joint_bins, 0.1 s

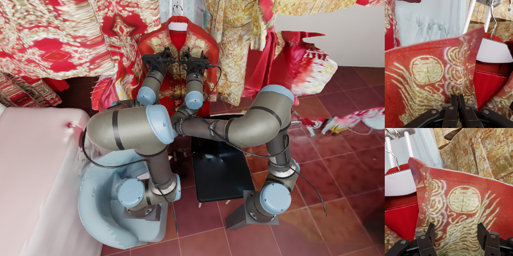R joints -32 -118 -97 46 33 4, 644 58 1278, 99 0 12, 3 -98 -22, 63. L joints -78 -100 -122 46 66 -14, 639 197 1279, 97 -21 8, -22 -95 21, 5. Camera -191 47 1896, 52 1 -85, 4 -100 1

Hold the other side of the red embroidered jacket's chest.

127 131 124 128 133 129 67 131 130 127 127 123 128 0
